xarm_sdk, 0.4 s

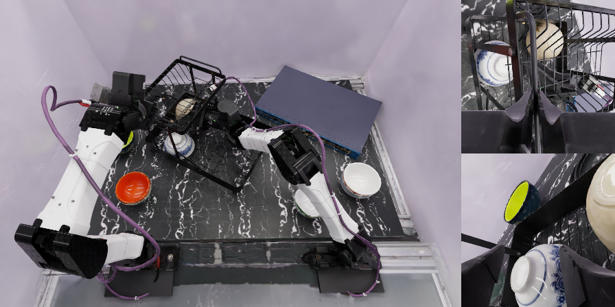R 452 215 110, 37 93 -5, 57 -27 -78, 60. L 351 269 281, 71 26 -66, 70 -41 59, 6. Camera -126 25 850, 51 2 -86, 0 -100 -2
right.set_servo_cartesian([452.1, 214.7, 110.0, -94.0, -38.7, -19.1])
right.set_gripper_position(566)
left.set_servo_cartesian([351.0, 269.5, 281.4, 138.3, -28.3, 82.2])
left.set_gripper_position(57)

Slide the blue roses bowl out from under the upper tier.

right.set_servo_cartesian([439.8, 235.5, 88.2, -96.9, -37.3, -16.6])
right.set_gripper_position(562)
left.set_servo_cartesian([343.6, 268.0, 256.1, 144.4, -28.5, 77.6])
left.set_gripper_position(0)
